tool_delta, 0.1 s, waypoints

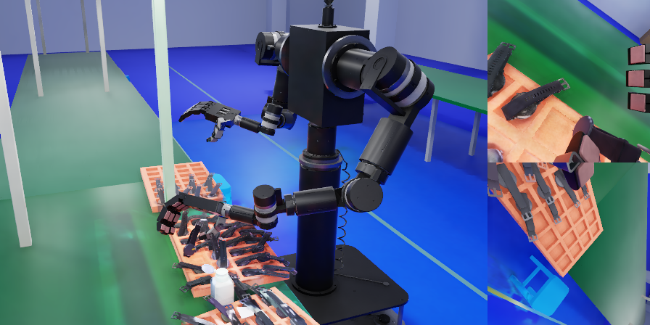R -177 676 2221, -86 38 -33, -36 0 93, 117, tips -37 84 167, 68 210 227, 65 238 202, 65 257 170. L -184 834 1538, -25 74 63, 96 9 28, 87, tips -28 -95 160, 1 -185 191, -5 -210 167, -6 -227 136. Camera 945, 0 34 94, 100 0 0

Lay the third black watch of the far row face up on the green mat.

Rt500500500i500500500m500500500r500500500 L502513503509510487494t500500499i494505496m493507495r494506496
